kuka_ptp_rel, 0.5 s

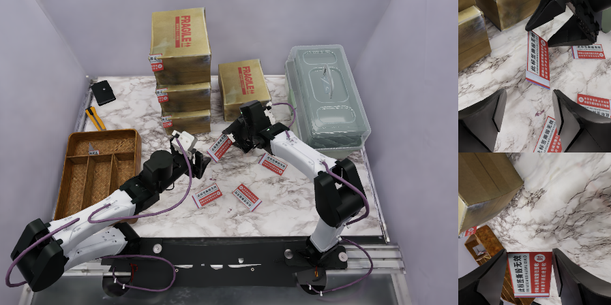R joints 34 101 74 -22 0 73, 371 -13 127, 54 37 -75, -44 -64 -63, 52. L joints -42 58 30 13 -7 -9, 271 85 173, 79 -55 -27, -54 -83 12, 53. Camera -133 -19 982, 46 1 -89, 4 -100 1

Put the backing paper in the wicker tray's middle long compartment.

R: PTP_REL {A1 0.04, A2 -0.40, A3 -0.33, A4 0.81, A5 0.27, A6 0.24}
R: GRIP(45.9)
L: PTP_REL {A1 -0.05, A2 0.01, A3 0.02, A4 0.04, A5 -0.07, A6 -0.05}
L: GRIP(53.6)
